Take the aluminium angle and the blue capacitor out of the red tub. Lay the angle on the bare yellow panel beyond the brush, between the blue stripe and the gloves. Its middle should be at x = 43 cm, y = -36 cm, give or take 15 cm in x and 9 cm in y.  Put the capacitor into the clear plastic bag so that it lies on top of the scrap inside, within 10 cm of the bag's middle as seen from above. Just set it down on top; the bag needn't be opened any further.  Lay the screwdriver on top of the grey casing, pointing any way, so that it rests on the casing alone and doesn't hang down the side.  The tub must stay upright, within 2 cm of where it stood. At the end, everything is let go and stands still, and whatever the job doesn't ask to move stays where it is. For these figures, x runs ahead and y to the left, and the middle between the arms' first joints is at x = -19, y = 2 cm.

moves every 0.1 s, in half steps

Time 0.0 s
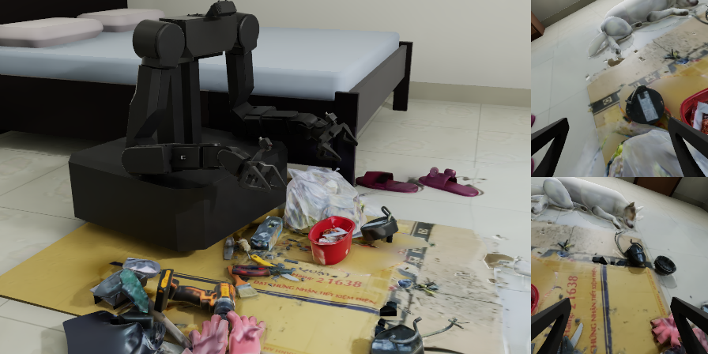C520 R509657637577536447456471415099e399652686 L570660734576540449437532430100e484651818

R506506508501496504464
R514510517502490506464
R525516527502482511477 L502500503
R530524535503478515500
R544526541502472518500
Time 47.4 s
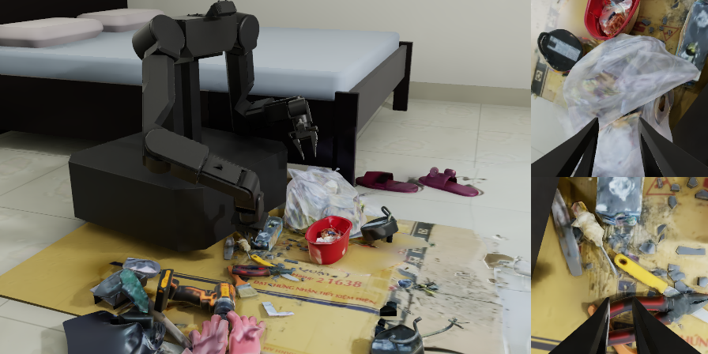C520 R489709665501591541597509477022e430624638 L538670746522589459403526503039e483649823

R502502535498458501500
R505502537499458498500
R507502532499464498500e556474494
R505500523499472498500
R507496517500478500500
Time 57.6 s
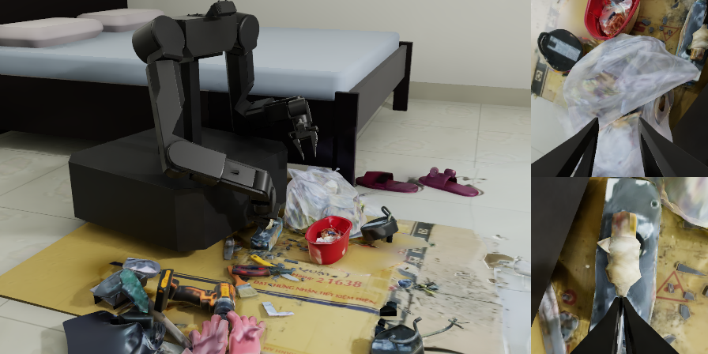C520 R499718704503590543598506481005e440638656 L538670746522589459403526503039e483649823

R504504485
R504504485
R504504485
R504502488
R502502492
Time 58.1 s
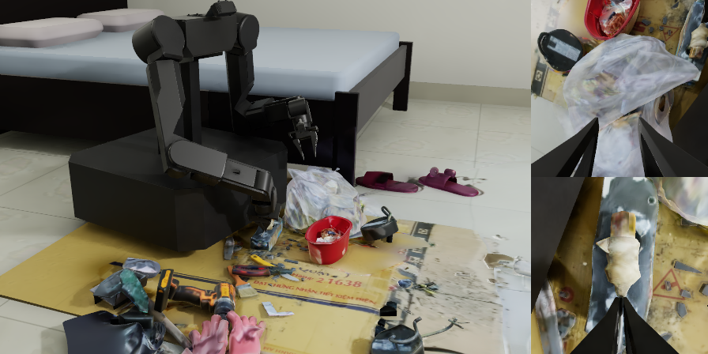C520 R499718703503591542598505482005e440637656 L538670746522589459403526503039e483649823

R498502494
R499502496
R499502496
R498502497
hold
R498502497
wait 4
R499502498500500500522
R499500498500500500522
R499498503503500501517
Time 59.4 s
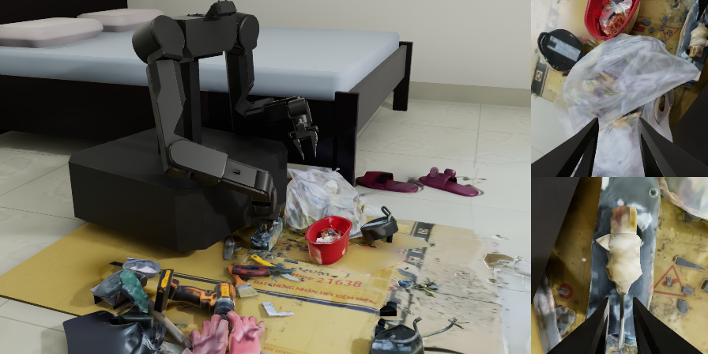C520 R499719702503591540598505482024e441637656 L538670746522589459403526503039e483649823

R502494506
R502496503
R502496503
R502496503
R502498503
hold
R502488499
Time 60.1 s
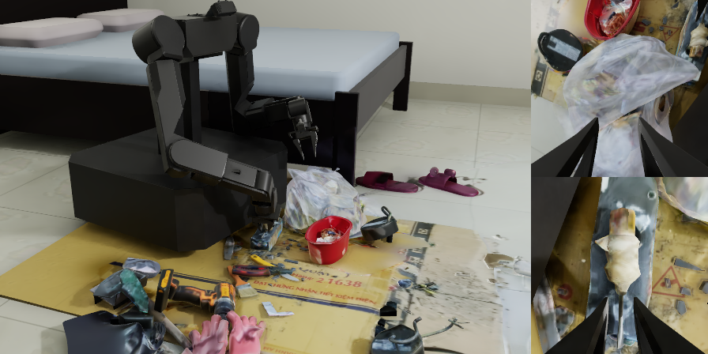C520 R499718702502591541598506482025e441637655 L538670746522589459403526503039e483649823

R502476496
R507458488
R512446478
R514444460
R519446449
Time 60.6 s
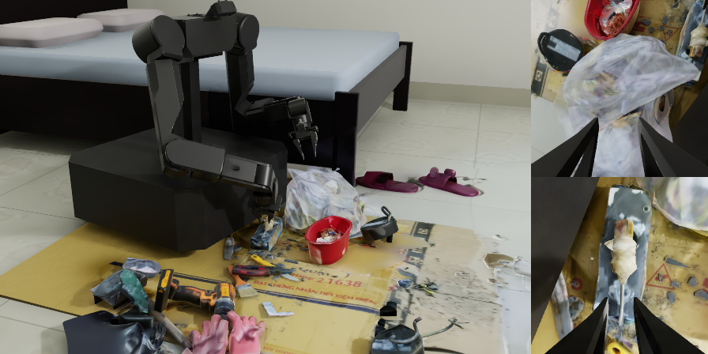C520 R500708699501591542598507483025e439635652 L538670746522589459403526503039e483649823

R521456438
R520462436
R513472451
R510480460e505470471
R503490479e505478478
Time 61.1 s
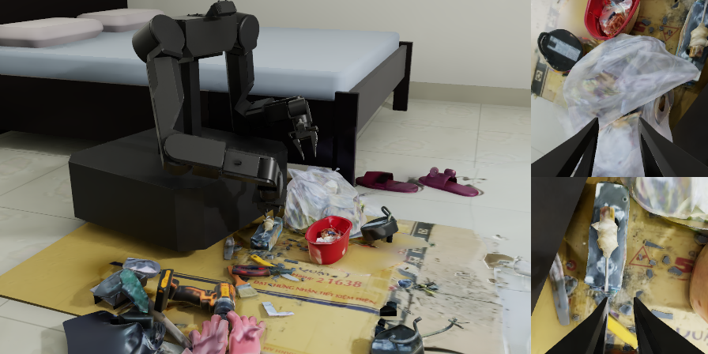C520 R504700689503590543598505482025e440630646 L538670746522589459403526503039e483649823

R496502479
R491506494
R493506497
R494506494
R495506496
R494504494
R493504497
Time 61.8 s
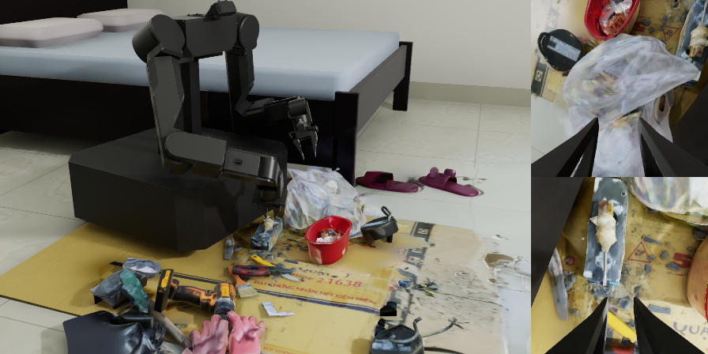C520 R504700688503591542598505483025e440628645 L538670746522589459403526503039e483649823

R493504497
hold
hold
hold
hold
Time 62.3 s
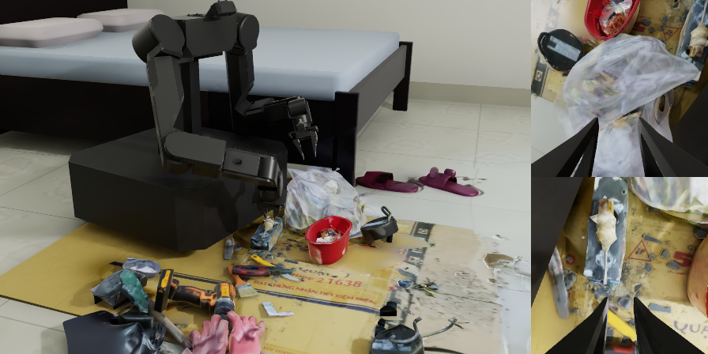C520 R504700687503591542598505482025e440628644 L538670746522589459403526503039e483649823

hold
hold
hold
hold
hold
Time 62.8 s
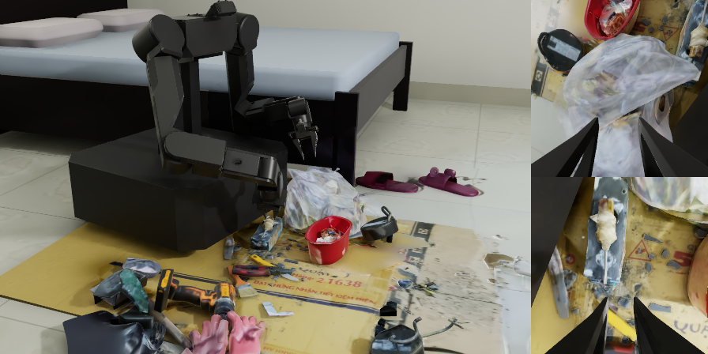C520 R504700687503591542598505482025e440628644 L538670746522589459403526503039e483649823

hold
hold
hold
hold
hold
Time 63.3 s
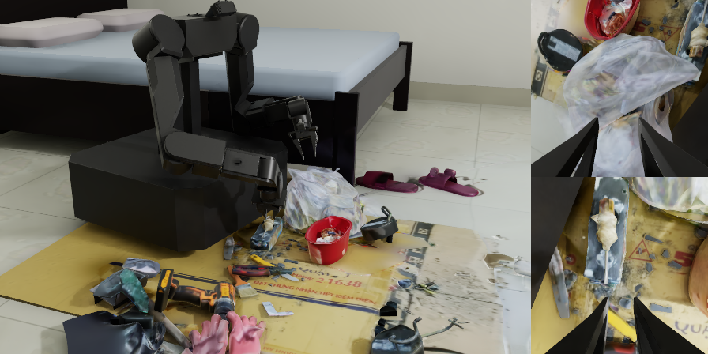C520 R504700688503591542598505482025e440628645 L538670746522589459403526503039e483649823

done
